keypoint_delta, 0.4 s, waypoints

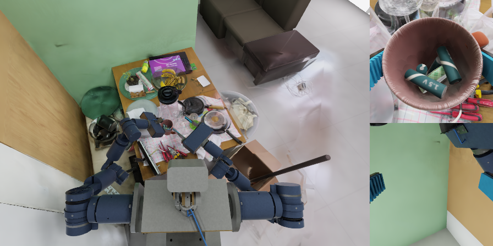R -8 910 507, -75 0 66, -66 -2 -75, 92. L -99 1060 583, 59 72 37, 53 0 -85, 80. Camera 1288, 1 87 49, 100 -2 0

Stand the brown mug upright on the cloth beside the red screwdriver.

R500500500 L510588487470501563497500482
